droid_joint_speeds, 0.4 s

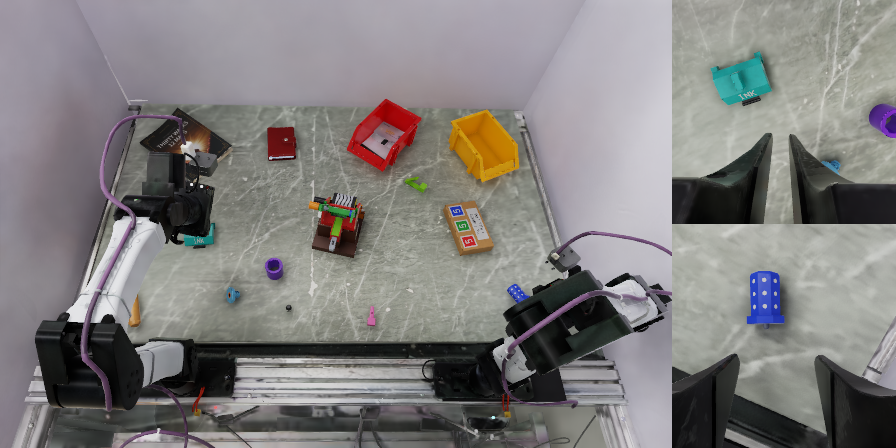R joints -69 77 42 -58 -42 -98, 149 -449 56, 61 28 -74, 46 -89 4, 65. L joints -2 68 54 -40 6 9, 288 280 142, 58 -13 -80, -22 -98 0, 16. Camera -200 28 953, 52 -3 -85, 0 -100 3

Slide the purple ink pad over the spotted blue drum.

[0.00, 0.01, 0.01, 0.00, -0.01, -0.01, 0.29, 0.11, 0.09, 0.06, -0.06, 0.05, 0.10, 0.83]
